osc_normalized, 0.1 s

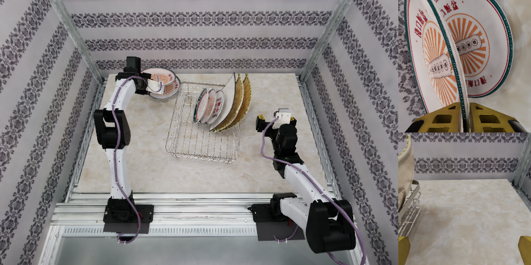R 349 -301 187, 97 -8 -25, -7 -100 2, 93. L 589 256 122, 58 -19 -79, -77 21 -61, 4. Camera -159 6 956, 50 1 -87, 0 -100 -1

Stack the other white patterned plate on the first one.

[0.000, 0.000, 0.000, 0.000, 0.000, 0.000, -1.00, 0.004, -0.005, -0.016, 0.000, 0.000, 0.000, 1.00]
